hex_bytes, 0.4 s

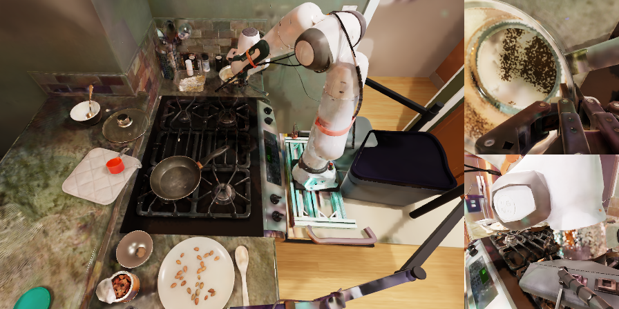R 44 805 1046, -9 97 23, 34 25 -91, 7. Camera 878, 0 82 57, 100 0 0

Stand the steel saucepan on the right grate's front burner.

7A67D74897FA7FC7F8FE9
